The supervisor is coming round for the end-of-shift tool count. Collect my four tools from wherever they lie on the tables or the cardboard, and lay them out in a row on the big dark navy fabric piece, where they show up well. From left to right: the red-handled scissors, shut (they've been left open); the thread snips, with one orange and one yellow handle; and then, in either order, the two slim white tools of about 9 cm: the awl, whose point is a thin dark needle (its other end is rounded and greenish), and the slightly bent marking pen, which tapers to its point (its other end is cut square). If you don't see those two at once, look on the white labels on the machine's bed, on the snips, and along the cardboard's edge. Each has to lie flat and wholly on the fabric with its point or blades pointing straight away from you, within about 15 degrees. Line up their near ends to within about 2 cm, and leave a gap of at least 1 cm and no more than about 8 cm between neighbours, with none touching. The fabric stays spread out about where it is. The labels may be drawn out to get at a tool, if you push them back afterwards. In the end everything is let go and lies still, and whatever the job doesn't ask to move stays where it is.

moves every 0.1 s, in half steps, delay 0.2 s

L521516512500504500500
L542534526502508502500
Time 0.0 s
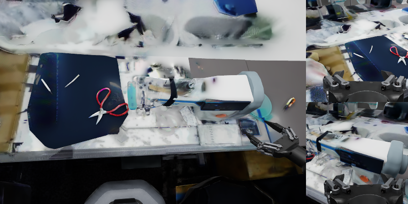C566 R611650295463558573589498546090e620621154 L392650278526557578595499469090e405619137

L575552543500512502500e464472519
L590564550496514502500e445460533
L604574549488518505500
L604570551486516505500
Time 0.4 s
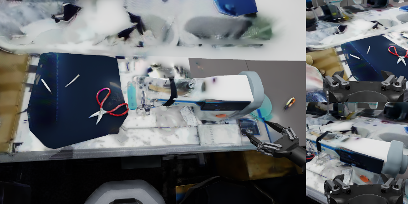C566 R611650295463558573589498546090e620621154 L401657285528557577594501465090e401617140

L608564555483514507500
L606562555481514508500e400456630
L610558554479514512500e397440666
L606564549473514514500
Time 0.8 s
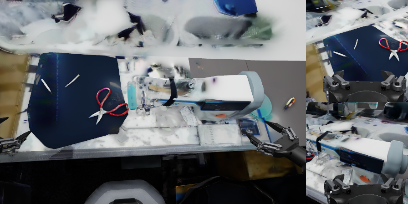C566 R611650295463558573589498546090e620621154 L420671297532566568590501457090e385613158

L608558550471514516500
L601552557472510520500
L603548557470510521500
L601546557470510521500
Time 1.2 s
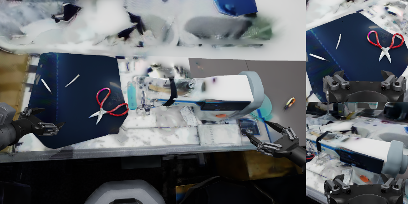C566 R611650295463558573589498546090e620621154 L442683308529581551587500450090e370600199

L601540561472510522500
L601538563470508521500e638412719
L597536567472508522500e678398694
L588532574476508524500
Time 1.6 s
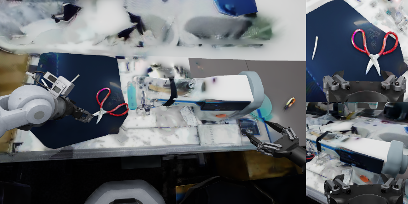C566 R611650295463558573589498546090e620621154 L464692318520594529583500445090e383585249

L567530562480504518500
L550524552487504515500e681436566
L515514531493502509500e606460529
L496500522
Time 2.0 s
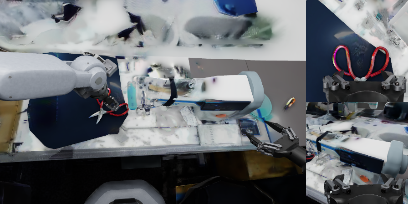C566 R611650295463558573589498546090e620621154 L483699328509599510580498440090e418568278

L489500507
hold
hold
L502516504
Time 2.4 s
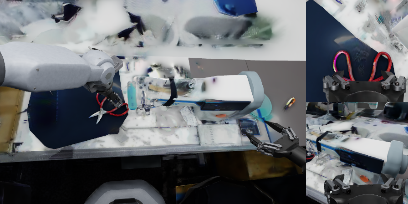C566 R611650295463558573589498546090e620621154 L484700331506599509580500440090e430564282

L505532508500504500500
L505536506e533510515
L504528504e535500511
L500518504
L500512502
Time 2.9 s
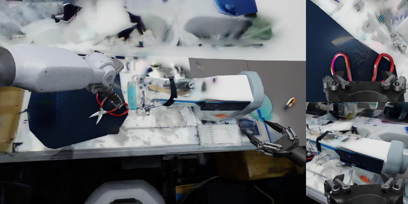C566 R611650295463558573589498546090e620621154 L485705332507599508579500438090e432566283

L502508500500500500460
L502504500500500500460
L502502500500500500460
L502502500500500500460
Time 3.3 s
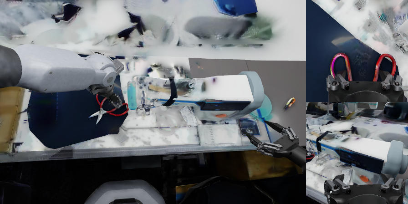C566 R611650295463558573589498546090e620621154 L485707333506599508579500439070e435567284

L502502500500500500460
L502502498500500500463
L502502500500500500473
L500502500500500500473
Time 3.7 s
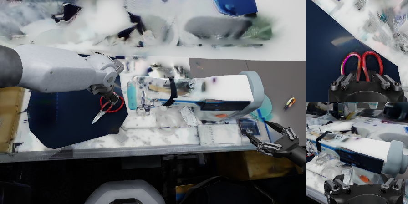C566 R611650295463558573589498546090e620621154 L485707333506599509579500439027e435567284

L500500500500500500473
L498482498500502500490
L496464498500506500490
L488458497500516500490e502458482
L484462497502526500490e504456480
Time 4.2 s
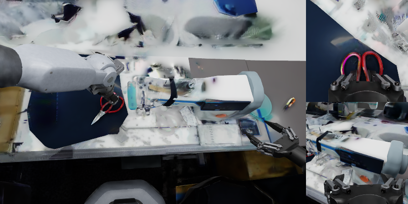C566 R611650295463558573589498546090e620621154 L485705333506599508578500438027e435565284

L484480499502518502490
L494492499
hold
hold
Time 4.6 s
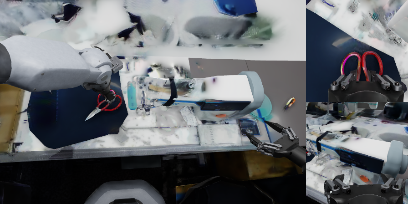C566 R611650295463558573589498546090e620621154 L483700332507599508570501428027e435559281

hold
L488490495500518500490
L477482490500536500490
L463478487500552498490
L458478480500566498490e492464475
L454486478500570500490e496470480
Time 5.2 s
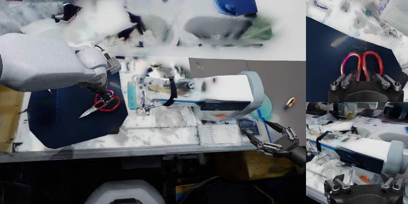C566 R611650295463558573589498546090e620621154 L480698331508599506554501416027e433557279

L452492478500572502490
L456500476500570500490
L456504478500570500490e467506491
L458504476498572502490e461512491
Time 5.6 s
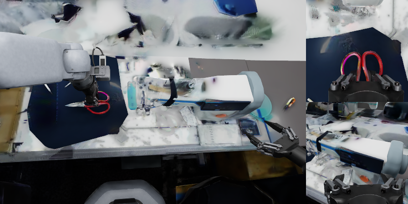C566 R611650295463558573589498546090e620621154 L471695326511599501503501400027e430553275

L464504479498570500490
L468500481500570498490
L458500478500570500490
L458502478500572500490e467506489
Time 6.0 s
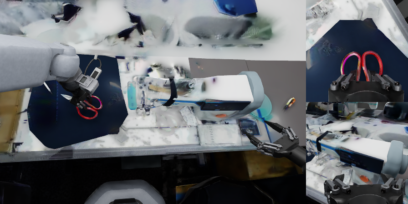C566 R611650295463558573589498546090e620621154 L463696322509599495451500413028e424553273

L458504478500572500490e461512489
L462512479498570498490
L464516477498570498490
L466526479498556500490
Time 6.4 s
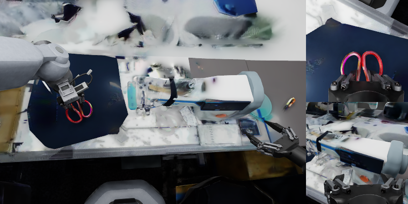C566 R611650295463558573589498546090e620621154 L454696318505600492412500452028e419554271

L473532482498546500490e466532499
L487536487498528498490e473534506
L499534492498510496490
L502526498
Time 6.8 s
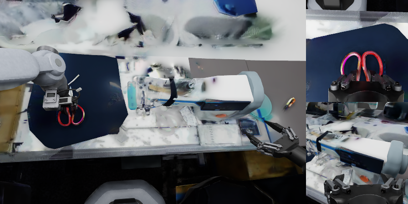C566 R611650295463558573589498546090e620621154 L447702314500600490401499490028e414558271

L502518500
L502508502500500500514
L502502502500500500513
L502500504500500500511
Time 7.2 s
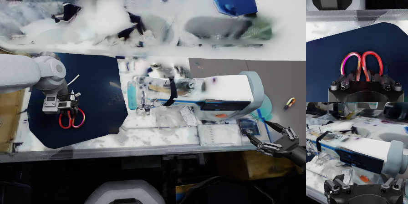C566 R611650295463558573589498546090e620621154 L447706313501599489400500493028e413562272

hold
hold
hold
hold
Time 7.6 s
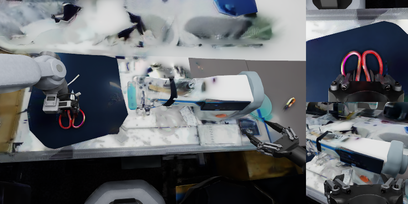C566 R611650295463558573589498546090e620621154 L447707314501599489400500492038e413562272

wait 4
L500478500
L500458500500498500500
L499456514502482500496
L494468522502466500500
L489482537502448502488
L486490547504434502489
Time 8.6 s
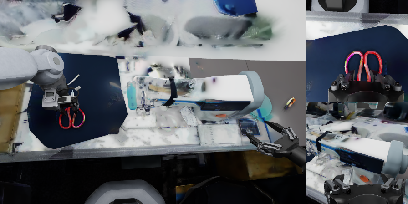C566 R611650295463558573589498546090e620621154 L447700315503599489401501483037e414558271

L484494551504428502486e494512503
L484498549502428502491e486518503
L490498549500428500490
L490496549500426500494
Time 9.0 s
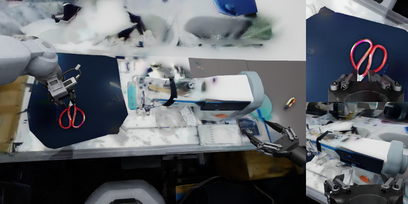C566 R611650295463558573589498546090e620621154 L446698323506600492421500439023e415558271

L486494551502426502495
L486494549502428502500
L488494547502428500500e482524502
L488494547500426500500e480528502
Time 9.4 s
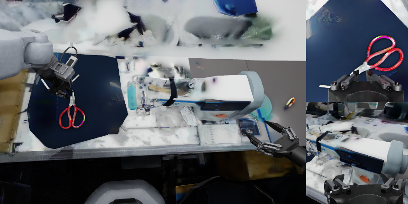C566 R611650295463558573589498546090e620621154 L444697333509600497464500407016e413561272

L490496545500426500500
L492496547500428500500
L490496547500428500500
L488496549502428502500
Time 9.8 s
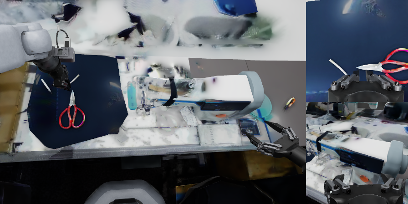C566 R611650295463558573589498546090e620621154 L442696342509600501518500402016e411566273

L488494547502428502500
L488494545500430500500e552484525
L489496535500446500500e580464527
L475494532501460508500
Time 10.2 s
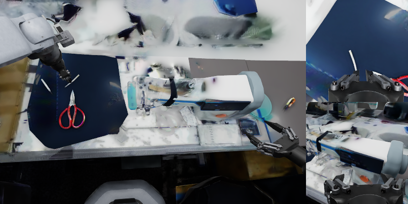C566 R611650295463558573589498546090e620621154 L441695351508600506566499425016e413569276

L476496518501480506500
L484498505500496504500
L492500499
L494500499
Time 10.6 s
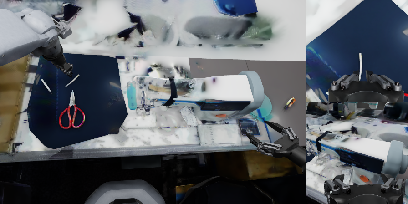C566 R611650295463558573589498546090e620621154 L440695356505600507582500442016e424565280

L494500499
L496500500
hold
hold
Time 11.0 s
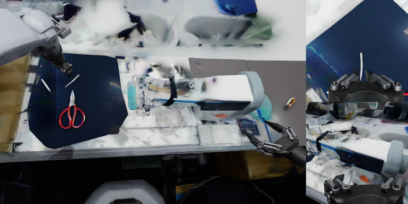C566 R611650295463558573589498546090e620621154 L439695356505600507582500442016e424565280

hold
L502522504
L505542508
L509548507
L509540507e536516519
L505528506e541506518
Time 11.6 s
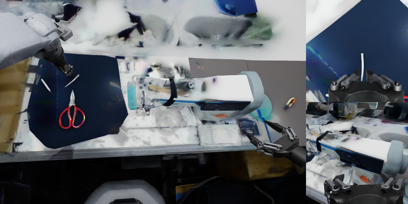C566 R611650295463558573589498546090e620621154 L439700357504600507582501442016e425568282

L498522504
L496516504
L502512502
L502508502e518500506
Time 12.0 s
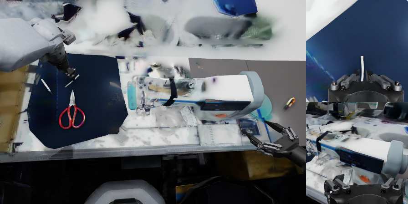C566 R611650295463558573589498546090e620621154 L440705358504600507582501442016e431571285

L502506502e522498506
L500506500500500500492
L500506502502498500492
L502506502502500500495
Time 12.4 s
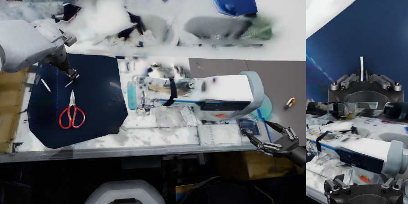C566 R611650295463558573589498546090e620621154 L440707358504600507582500442014e433571286

L502504498
L504504498498500498493
L504502498498500498493e510500503
L502502498e510498503
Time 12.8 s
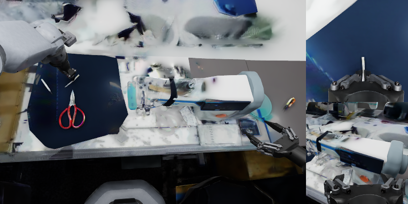C566 R611650295463558573589498546090e620621154 L440707358504600508582501443005e433572286

hold
hold
L502486498500502500497
L502470496
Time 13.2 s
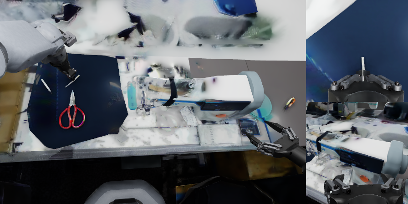C566 R611650295463558573589498546090e620621154 L440708358504600507582501442004e434571286

L509460493502514500497
L515460485502526502497
L511478489500516500497
L506492497
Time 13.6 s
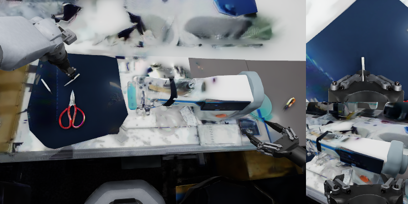C566 R611650295463558573589498546090e620621154 L442702357505600508577501437004e434567284

hold
hold
hold
hold
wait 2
